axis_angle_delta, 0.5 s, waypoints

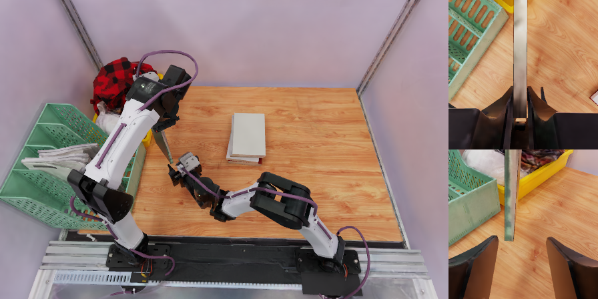R 289 196 120, 79 61 6, 61 -79 2, 55. L 329 229 279, 49 41 -77, 58 -81 -6, 11. Camera -168 13 939, 53 2 -85, 3 -100 -1

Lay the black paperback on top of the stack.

right position: 4.4 2.3 4.0; rotation: 0.55 -0.62 -0.56 6.9; gripper: 5.6
left position: 0.8 -0.8 1.0; rotation: -0.20 -0.94 -0.29 3.4; gripper: 0.0
